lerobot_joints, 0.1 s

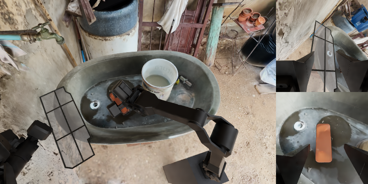R joints 39 110 83 -26 12 14, 407 -24 110, 58 21 -79, 35 -94 1, 76. L joints 8 59 49 -27 15 -32, 323 310 213, 79 -15 -59, 26 -79 56, 48. Camera 74 3 767, 47 -15 -87, -30 -95 0
{"right_j1.pos": 39.4, "right_j2.pos": 110.3, "right_j3.pos": 82.8, "right_j4.pos": -26.2, "right_j5.pos": 11.9, "right_j6.pos": 14.3, "right_grip.pos": 89, "left_j1.pos": 8.2, "left_j2.pos": 58.9, "left_j3.pos": 48.5, "left_j4.pos": -27.3, "left_j5.pos": 15.1, "left_j6.pos": -31.9, "left_grip.pos": 56}

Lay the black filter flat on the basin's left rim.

{"right_j1.pos": 39.1, "right_j2.pos": 101.1, "right_j3.pos": 80.8, "right_j4.pos": -33.5, "right_j5.pos": 11.7, "right_j6.pos": 14.0, "right_grip.pos": 89, "left_j1.pos": 7.9, "left_j2.pos": 59.0, "left_j3.pos": 49.4, "left_j4.pos": -28.2, "left_j5.pos": 14.6, "left_j6.pos": -32.1, "left_grip.pos": 57}
